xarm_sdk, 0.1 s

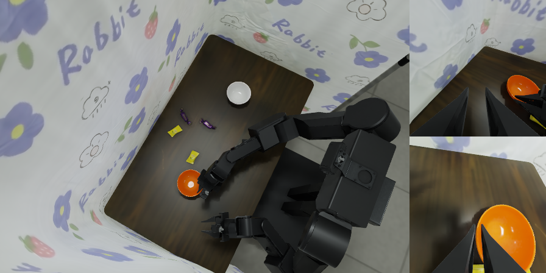R 397 236 55, 22 67 -71, 97 -11 19, 11. L 315 348 166, 78 45 -44, 50 -86 0, 31. Camera 353 290 1291, 11 -22 -97, -88 -48 1
right.set_servo_cartesian([396.5, 236.4, 55.4, 164.7, -42.5, 94.0])
right.set_gripper_position(89)
left.set_servo_cartesian([314.7, 348.1, 166.3, 179.7, -64.0, 30.4])
left.set_gripper_position(261)

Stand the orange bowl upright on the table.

right.set_servo_cartesian([400.2, 230.3, 50.3, 164.8, -42.0, 93.5])
right.set_gripper_position(313)
left.set_servo_cartesian([314.8, 348.0, 166.2, 179.8, -64.0, 30.4])
left.set_gripper_position(269)
